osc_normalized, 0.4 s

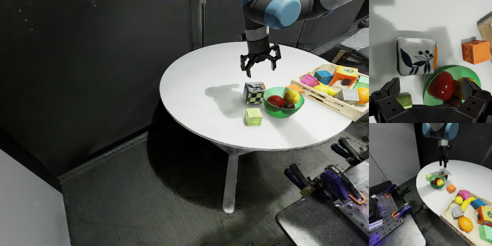R 630 -9 161, -12 -26 -96, -39 -88 29, 85. Camera 126 520 565, 67 -23 -71, -40 -91 -9

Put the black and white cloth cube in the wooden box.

[0.003, -0.001, -0.005, 0.000, 0.000, 0.000, -1.00]
